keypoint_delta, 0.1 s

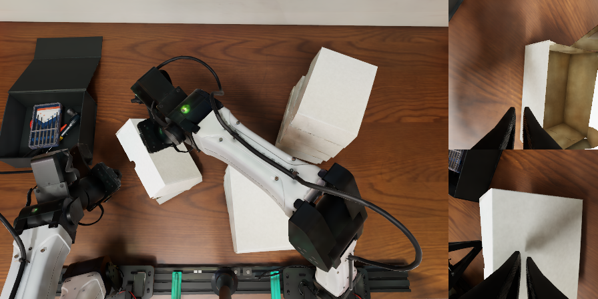R -137 639 248, -46 88 13, 79 34 51, 3. L -234 705 174, 25 81 53, 74 -51 44, 6. Camera 790, 3 94 33, 100 -3 0

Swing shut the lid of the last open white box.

R496552480502501496496499490 L510539489497499502505496505
